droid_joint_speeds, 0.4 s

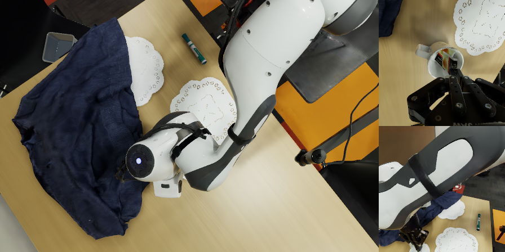R joints 25 47 -15 -83 26 115 -96, 630 202 140, -25 17 -95, -97 -11 24, 9. Camera 655 226 1129, -9 -11 -99, -79 62 0

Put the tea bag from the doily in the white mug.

[-0.01, 0.07, 0.01, 0.02, 0.02, 0.05, -0.02, 1.00]
